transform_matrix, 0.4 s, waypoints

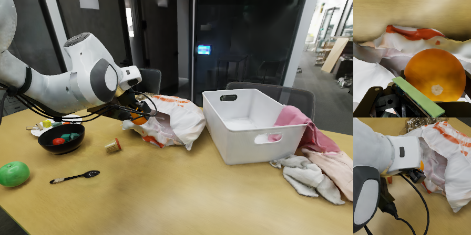R 627 40 148, 54 -6 -84, 13 99 1, 74. Camera 110 -320 455, 82 33 -46, 36 -93 -3
matrix: -0.831 0.128 0.541 0.627 0.115 0.992 -0.058 0.040 -0.544 0.014 -0.839 0.148; gripper: 0.074

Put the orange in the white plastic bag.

matrix: -0.807 0.124 0.577 0.659 0.101 0.992 -0.071 0.041 -0.581 0.001 -0.814 0.160; gripper: 0.034
